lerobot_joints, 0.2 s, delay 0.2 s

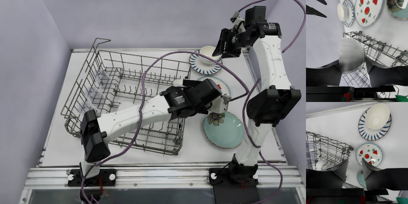R joints -2 119 130 -65 -21 6, 488 -261 252, 56 33 -76, 8 -94 -34, 48. L joints -68 111 109 -45 -29 45, 282 -103 253, 68 -37 -64, -68 3 -74, 63. Camera -111 44 856, 50 0 -87, -1 -100 0
{"right_j1.pos": -2.5, "right_j2.pos": 118.6, "right_j3.pos": 130.4, "right_j4.pos": -65.3, "right_j5.pos": -20.5, "right_j6.pos": 6.0, "right_grip.pos": 54, "left_j1.pos": -67.7, "left_j2.pos": 110.5, "left_j3.pos": 108.5, "left_j4.pos": -45.2, "left_j5.pos": -29.3, "left_j6.pos": 45.4, "left_grip.pos": 71}

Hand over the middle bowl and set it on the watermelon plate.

{"right_j1.pos": -0.7, "right_j2.pos": 113.2, "right_j3.pos": 128.7, "right_j4.pos": -78.9, "right_j5.pos": -32.2, "right_j6.pos": -2.1, "right_grip.pos": 54, "left_j1.pos": -71.2, "left_j2.pos": 111.7, "left_j3.pos": 103.0, "left_j4.pos": -32.1, "left_j5.pos": -43.2, "left_j6.pos": 58.7, "left_grip.pos": 45}
